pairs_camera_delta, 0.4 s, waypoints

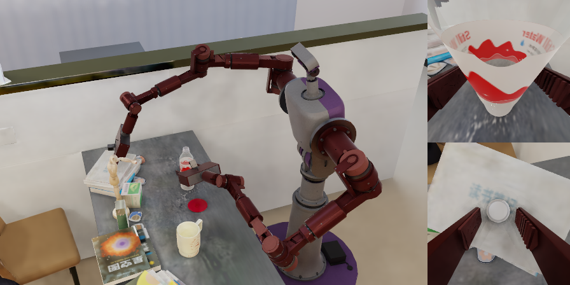R -451 90 2036, -40 79 47, -14 -56 82, 45. L -118 120 1994, -50 -10 86, 84 -31 45, 87. Base. Camera 1327, 0 -83 -56

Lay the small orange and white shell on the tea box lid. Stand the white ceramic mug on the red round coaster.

R: position x=+7 y=-17 z=-11 rotation rx=-0.5 ry=+0.7 rz=+1.5 grip=+1 | L: position x=+29 y=+13 z=-44 rotation rx=-2.1 ry=+1.4 rz=-0.3 grip=+1 | base forward=+0 left=+0 turn_left=+0.1
